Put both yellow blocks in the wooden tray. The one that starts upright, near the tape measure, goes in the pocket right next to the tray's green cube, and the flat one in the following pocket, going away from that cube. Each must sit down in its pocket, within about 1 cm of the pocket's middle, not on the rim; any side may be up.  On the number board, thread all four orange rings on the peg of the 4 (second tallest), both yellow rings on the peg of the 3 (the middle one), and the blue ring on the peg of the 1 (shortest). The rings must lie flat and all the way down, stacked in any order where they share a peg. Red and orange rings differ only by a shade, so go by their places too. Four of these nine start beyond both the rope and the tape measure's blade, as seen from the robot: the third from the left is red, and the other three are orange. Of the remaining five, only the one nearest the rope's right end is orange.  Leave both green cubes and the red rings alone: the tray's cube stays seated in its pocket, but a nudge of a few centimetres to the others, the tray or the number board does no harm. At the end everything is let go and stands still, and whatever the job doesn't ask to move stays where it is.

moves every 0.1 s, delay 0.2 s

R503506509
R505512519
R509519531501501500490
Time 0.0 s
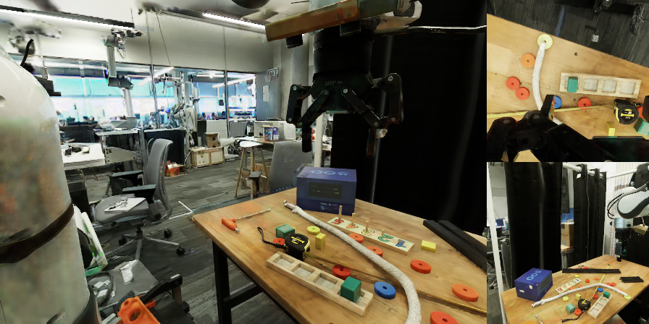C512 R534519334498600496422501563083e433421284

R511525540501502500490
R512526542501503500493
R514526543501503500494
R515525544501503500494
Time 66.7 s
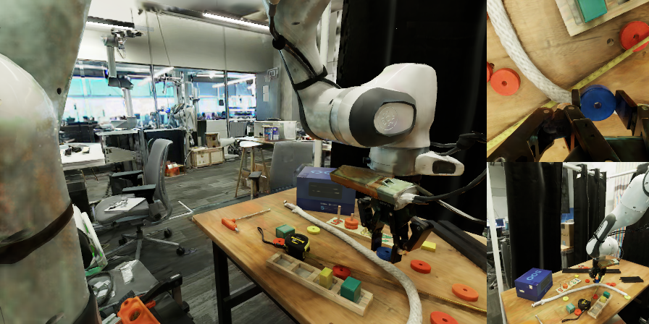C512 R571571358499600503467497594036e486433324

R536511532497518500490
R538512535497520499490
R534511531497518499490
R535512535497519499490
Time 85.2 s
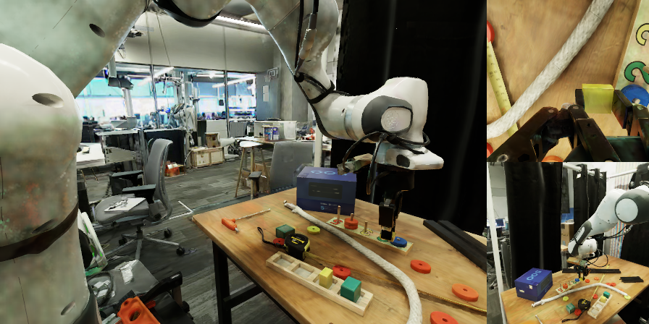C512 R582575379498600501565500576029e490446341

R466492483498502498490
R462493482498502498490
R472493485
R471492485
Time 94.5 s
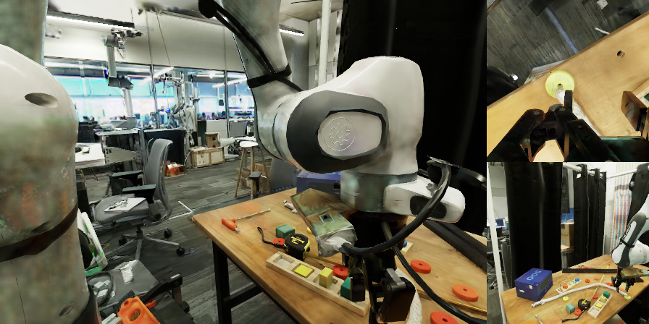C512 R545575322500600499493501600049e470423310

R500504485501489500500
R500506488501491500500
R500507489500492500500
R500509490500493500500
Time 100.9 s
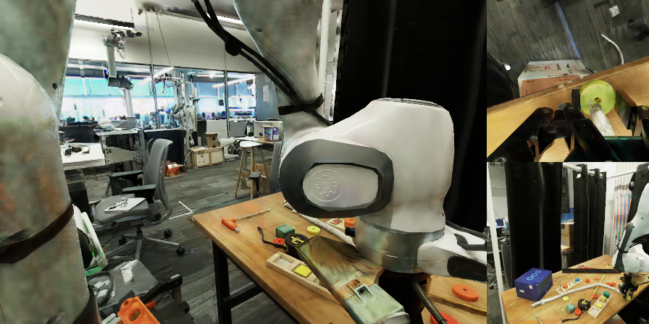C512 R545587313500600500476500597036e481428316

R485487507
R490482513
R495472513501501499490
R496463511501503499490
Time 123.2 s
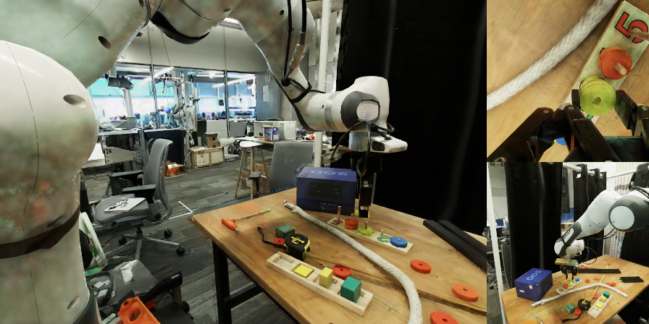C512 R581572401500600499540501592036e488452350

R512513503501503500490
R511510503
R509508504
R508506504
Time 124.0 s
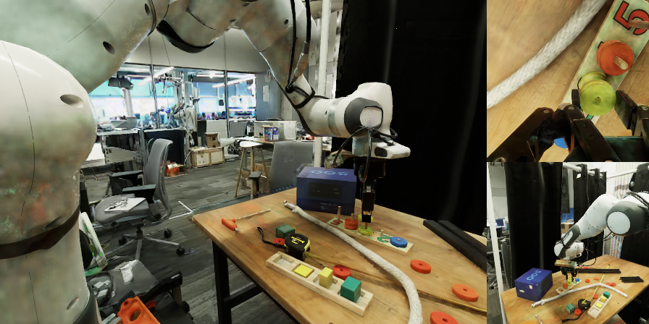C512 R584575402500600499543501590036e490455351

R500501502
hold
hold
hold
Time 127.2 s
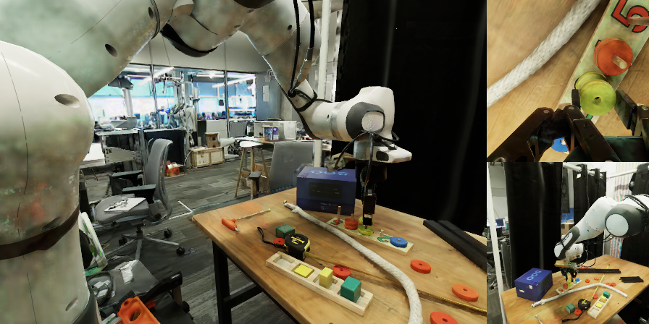C512 R585577402499600499543501590036e491457351

hold
hold
hold
hold
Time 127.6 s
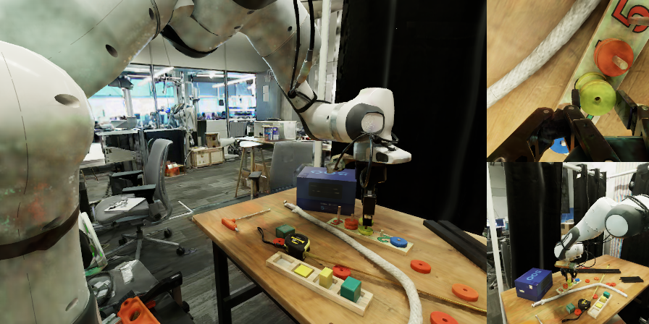C512 R585578402499600499543501590036e492457351

hold
R502503501
R503506502
R503507502
R503508501
R502508501
R502507501
R501506500
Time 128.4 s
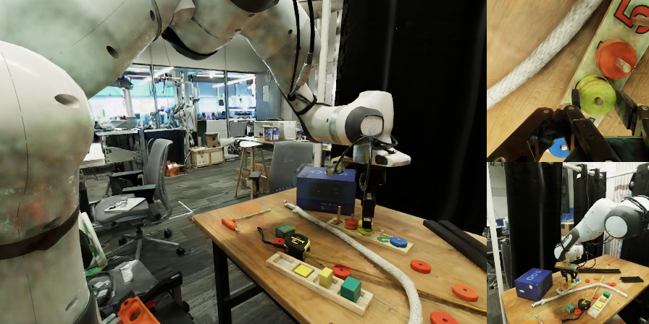C512 R584580402499600499543501590036e492458352

R501504500501499500517
R501502500501499500517
R501501500501499500517
R501500499501499500510
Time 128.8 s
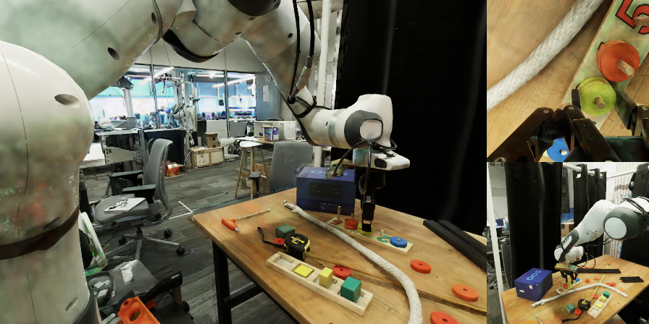C512 R584581402500600499543501590042e492459352

hold
hold
hold
hold
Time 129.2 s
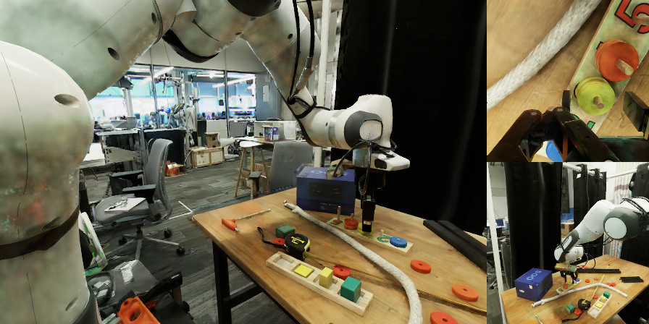C512 R585582402500600500543500590052e492459352

hold
hold
hold
hold
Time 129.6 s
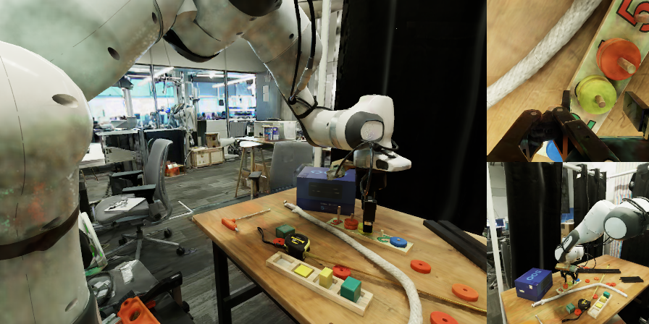C512 R585582402500600500542500591052e492459352

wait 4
R499489500
R500478500
R502473491499507500500
R504471480499514501500
R505477467498521502500
R506484460498525502500
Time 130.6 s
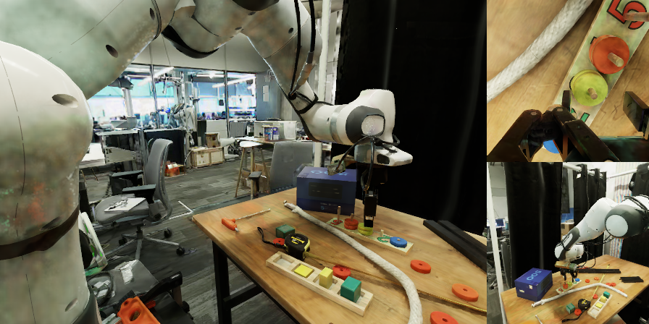C512 R587576402501600502546498589052e492456350

R506491458498527502500
R506495458498528502500
R507497459499528502500
R507497459499528502500
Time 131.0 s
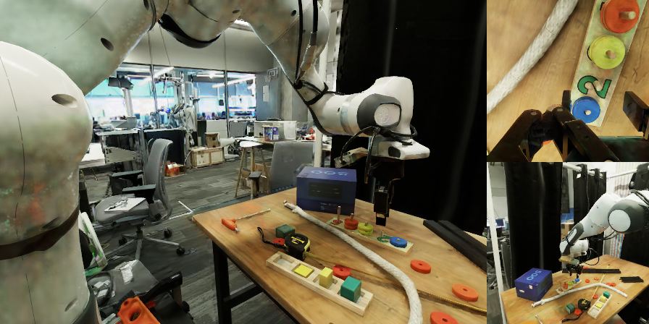C512 R591572390501600501565499576052e492453348

R508497460499528502500
R509496460499528501500
R509496461499528501500
R509496462499528501500
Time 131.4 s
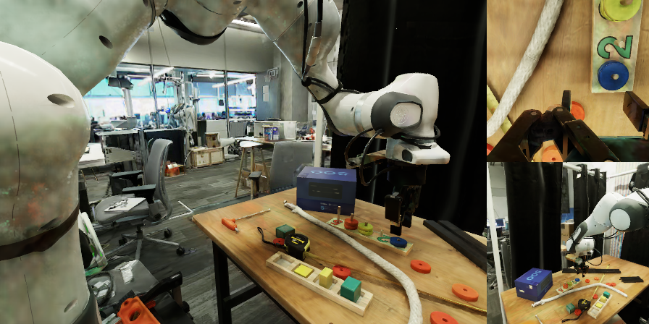C512 R594573377501600501583499556052e493452345

R509496462499528501500
R510496462500528501500
R510497462500528501500
R510499463500528502500
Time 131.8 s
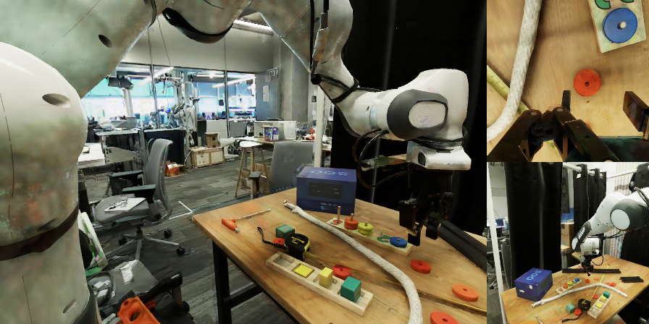C512 R598573365501600500595499532052e494451343

R507499475499521502500
R506501479499519502500
R506504482499518501500
R507506482498517501500
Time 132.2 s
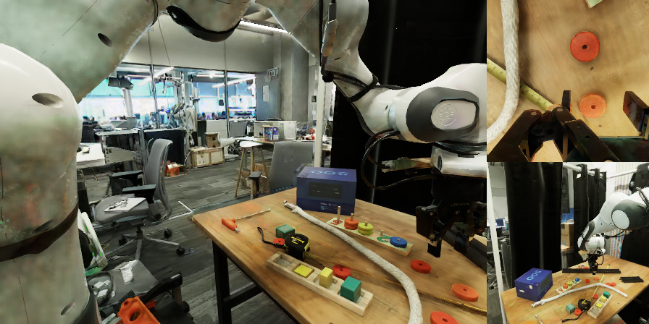C512 R601572355501600501599499511052e496451341

R506506485498513501500
R507509488498512501500
R506510492498511501500
R506511494498510501500
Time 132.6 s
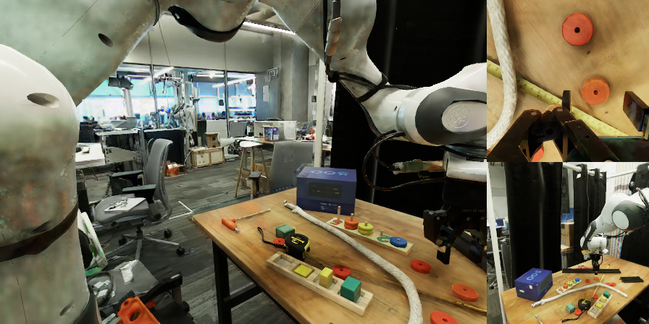C512 R602574350500600502600500498052e497452340

R507511495498510500500
R508510495498509500500
R509510495498509500500
R510510495498509499500
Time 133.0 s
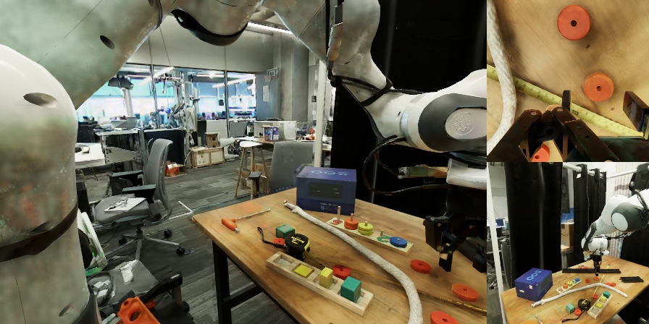C512 R602577348499600502600501490052e498453340

R510507497498507499500
R510505499498505499500
R510502500498504499500
R510501501498503499500
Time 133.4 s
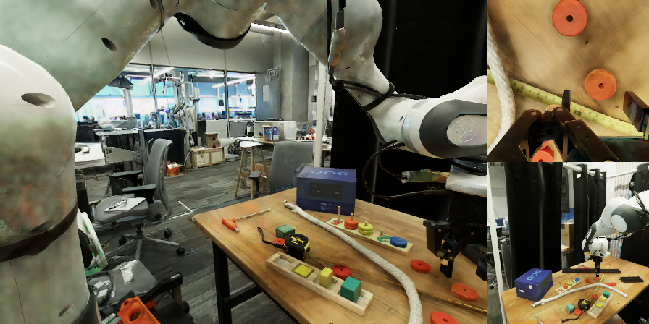C512 R601579347499600502599501485052e499454341

R510501501498503499500
R510501501498503499500
R509501501498502499500
R507502501
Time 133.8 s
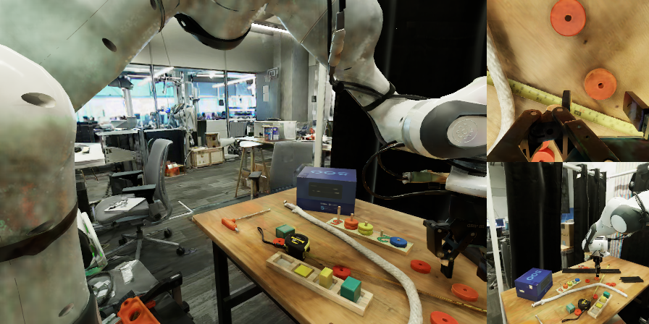C512 R602579347499600502599501483052e499455341

R504502501
hold
hold
R497498500
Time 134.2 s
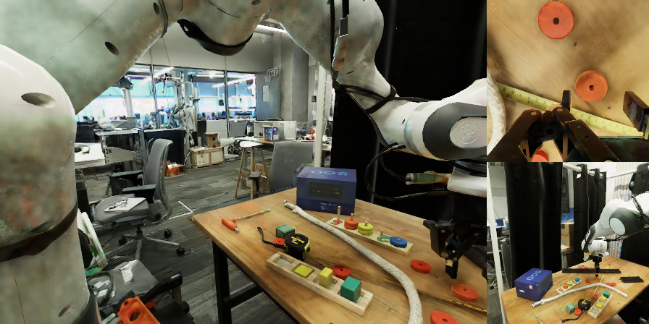C512 R605579347501600500598500482052e500456342

R497498500
R497498500
R497498500
R498498500
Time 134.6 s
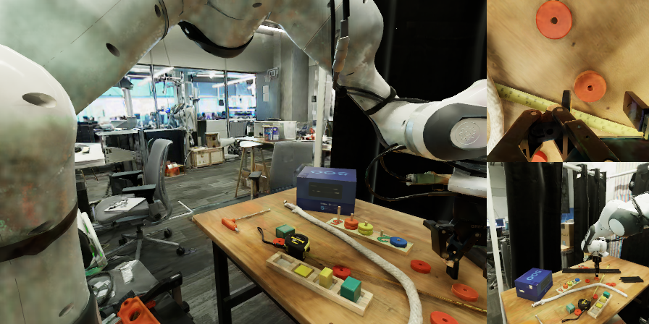C512 R605579347500600500598500482052e500457342

R498498500
R498499500
R498499500
R500501501
R501503502
R501506502
R501508502
R501510502
R501512502
R502513501
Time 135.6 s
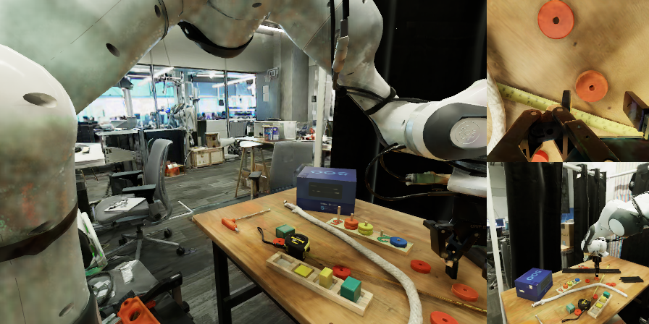C512 R604580347500600500598500482052e500457342

R503514501
R504514501
R505514501
R506514501
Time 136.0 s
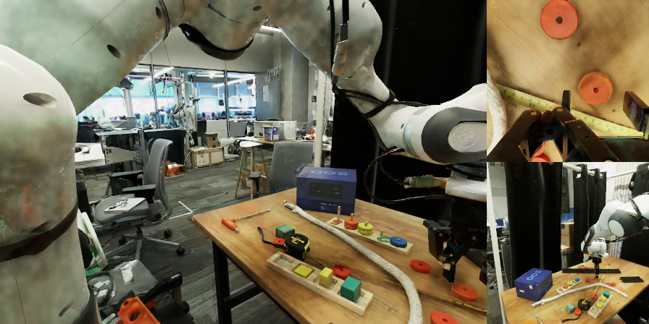C512 R603582347499600499598501482052e500458342

R506514501
R506514501
R506515501
R507513500
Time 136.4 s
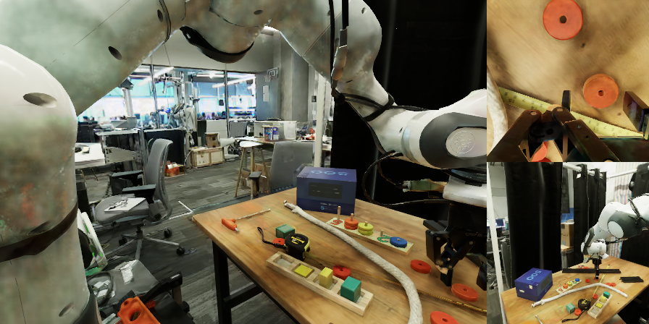C512 R602584347498600499598502482052e501459343

R507510500
R508508500
R508507500
R508506500
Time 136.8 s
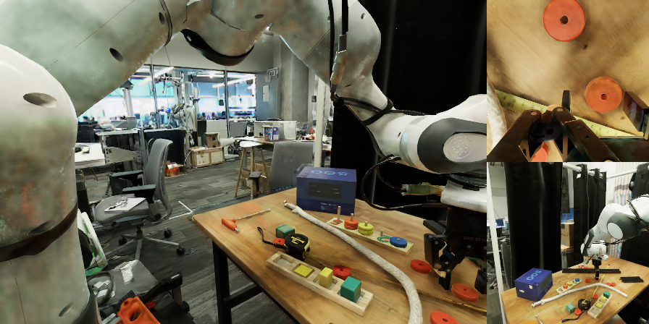C512 R602585347498600499598502482052e501460343

R508506500
R506506500
R505504500
R503503500
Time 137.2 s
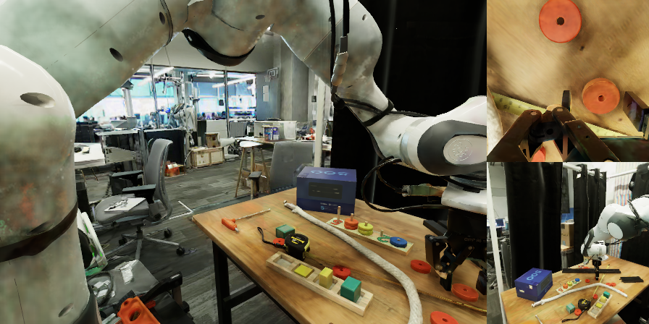C512 R603586347499600500598501481052e502460343

hold
hold
hold
hold
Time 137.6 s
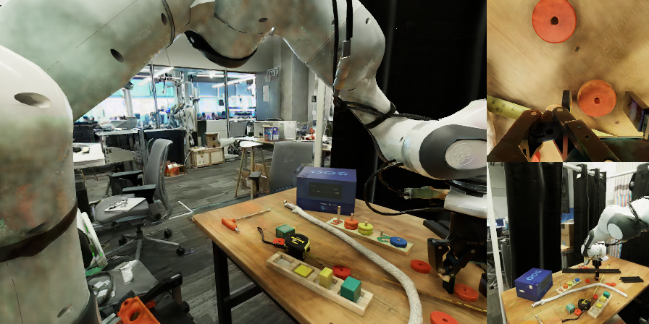C512 R604587347500600500598500482052e502461343

hold
hold
R499499500500500500460
R499499500500500500460
R499499500500500500460
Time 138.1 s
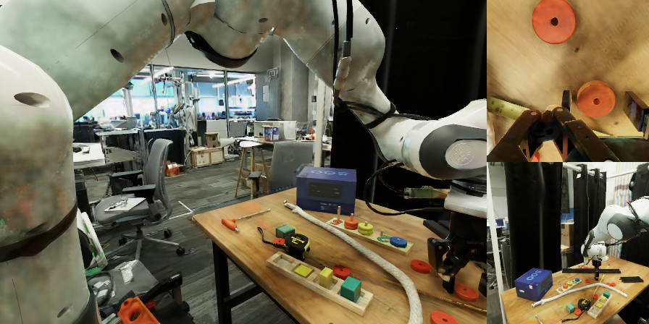C512 R604587347500600500598500483049e502461343

R499499500500500500460
R499499500500500500465
R499499500500500500465
R499500500500500500465
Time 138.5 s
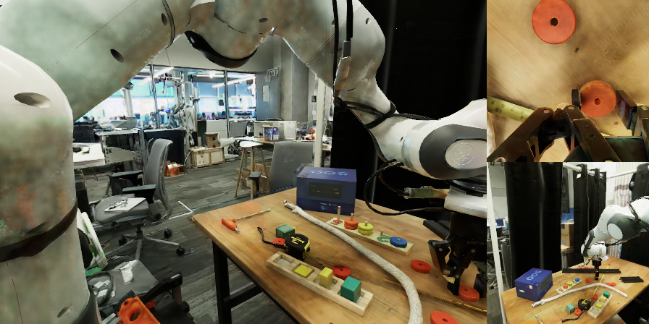C512 R604587347500600500598500483036e502460343

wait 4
R499488500
R499477500
R497460505500497500490
R493445509499494501490
R483444524499491502490
R475448536499490502490
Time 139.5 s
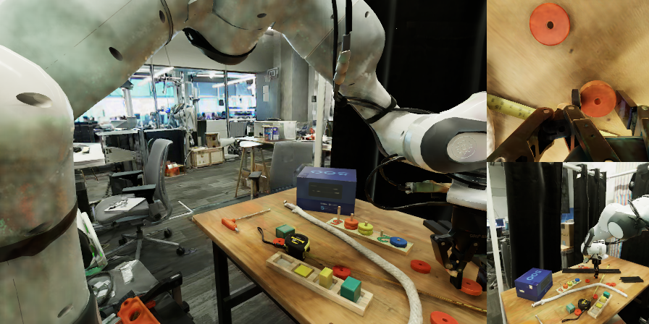C512 R606581348502600501599498484036e500458342

R470464541498490502490
R467479540497490503490
R468489536496492503490
R470495534496493502490
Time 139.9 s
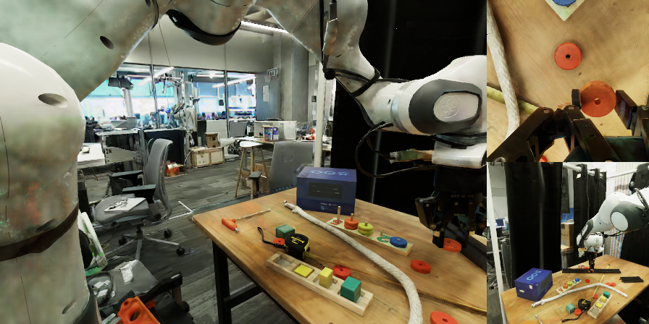C512 R601568363502600503600498496036e494452343

R472497534497493502490
R473496535497494502490
R474495535497494501490
R475494536497494501490
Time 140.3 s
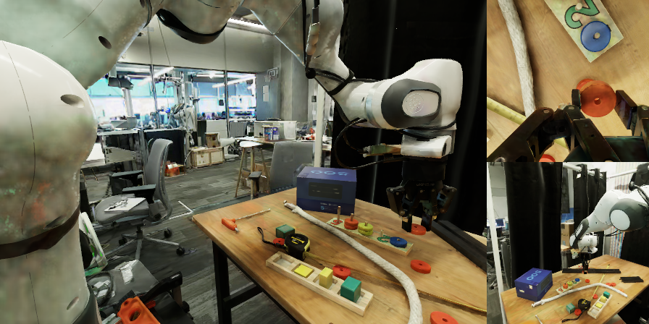C512 R594568376501600502600499506036e490451347

R477494537497494501490
R478494538497494500490
R480494539497494500490
R481495539497494500490
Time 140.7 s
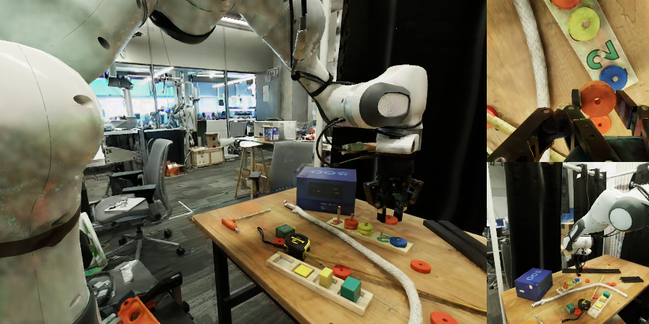C512 R587568389500600502599500515036e487450349

R483497537497494500490
R485499532496495500490
R488501526496496500490
R492503521496497500490
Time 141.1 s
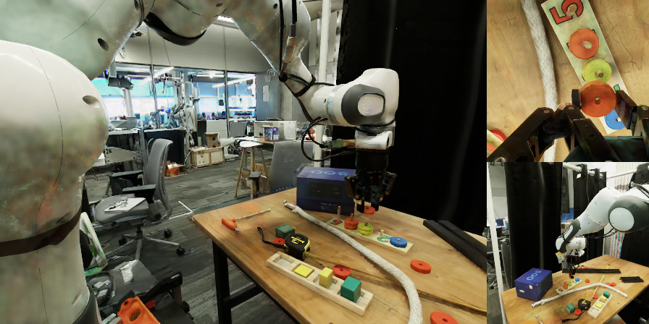C512 R581567402500600504597499523036e484451352

R495504515495499500490
R498507508495500500490
R500510504495500500490
R501511501495501500490
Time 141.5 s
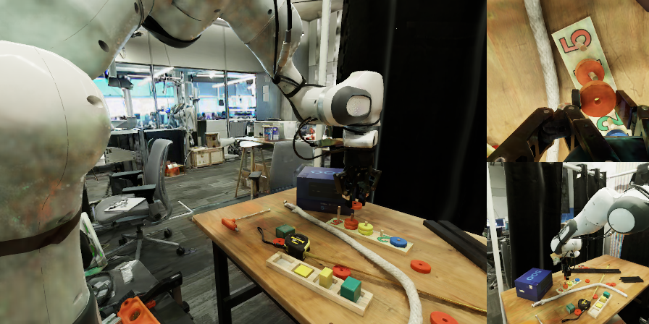C512 R578568409500600504596499527036e483452353

R502511501495501500490
R502511501496501500490
R502511502496501500490
R502510502496501500490
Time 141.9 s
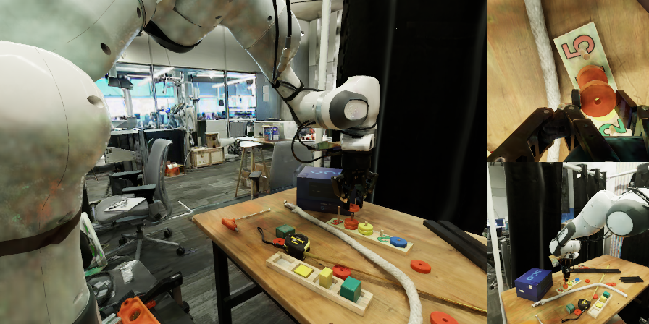C512 R577571410499600503596500528036e484454355

R503507501497501499490
R504505500497501499490
R504502500497501499490
R505501500497501499490
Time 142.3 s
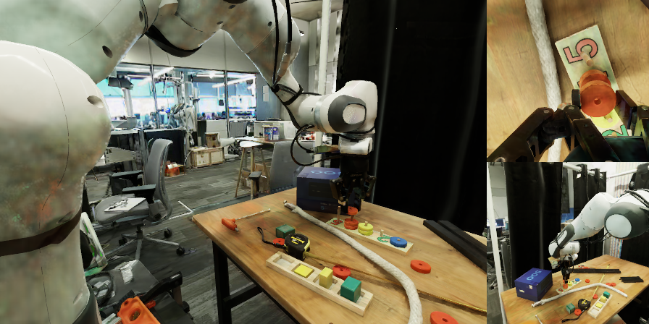C512 R576573410499600502596500529036e484455356

R505502499497502499490
R504502499497502499490
R504502498497502499490
R503502499
R501501499
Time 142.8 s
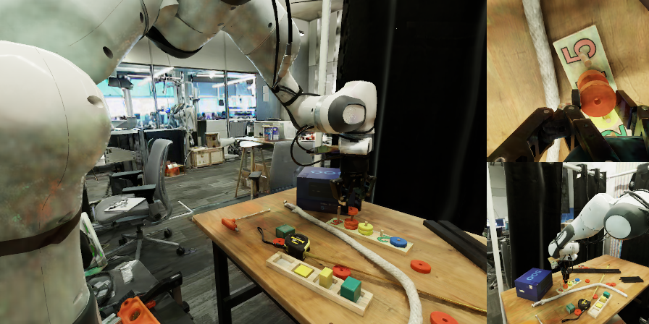C512 R577573410500600501596500528036e484456356

hold
hold
R499498499
R499498499
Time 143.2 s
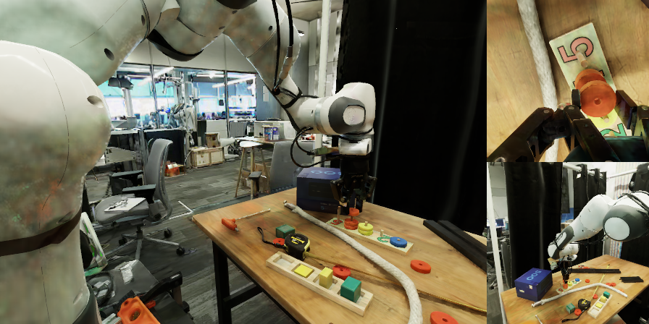C512 R578574410501600499596500527036e484456356

hold
hold
hold
hold
